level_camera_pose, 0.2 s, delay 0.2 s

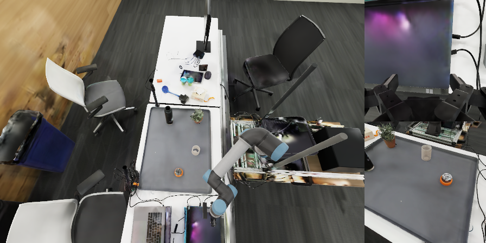R 208 1349 -49, -1 98 -18, 6 18 98, 85. Camera 1502, 0 89 45, 100 0 0
R552837238499598482506518598085

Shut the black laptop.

done
